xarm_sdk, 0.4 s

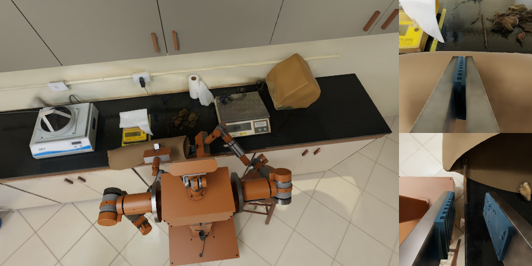R 380 -3 49, 1 51 -86, 100 -1 0, 25. L 433 222 102, 82 2 -57, 3 -100 0, 0. Camera -200 -9 1369, 48 -3 -88, -11 -99 -2
right.set_servo_cartesian([380.0, -2.9, 49.0, 179.7, -30.7, 89.4])
right.set_gripper_position(244)
left.set_servo_cartesian([433.2, 221.9, 102.1, -179.8, -55.1, 1.4])
left.set_gripper_position(0)

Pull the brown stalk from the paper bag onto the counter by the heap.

right.set_servo_cartesian([376.5, 12.6, 39.0, 179.5, -15.8, 91.2])
right.set_gripper_position(229)
left.set_servo_cartesian([433.3, 221.6, 91.9, -179.4, -55.0, 1.1])
